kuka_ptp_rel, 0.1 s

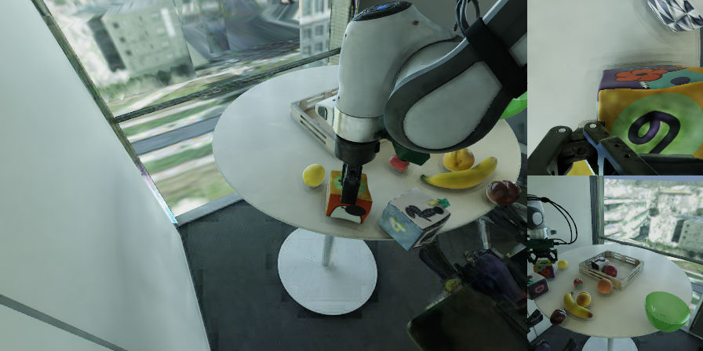R joints 6 19 20 -138 -14 155 -10, 435 237 60, -1 0 -100, -76 65 1, 72. Camera 156 509 496, 68 -22 -70, -41 -91 -12

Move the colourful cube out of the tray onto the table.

PTP_REL {A1 0.22, A2 -0.03, A3 -0.20, A4 -0.01, A5 0.14, A6 0.04, A7 -0.10}
GRIP(32.1)
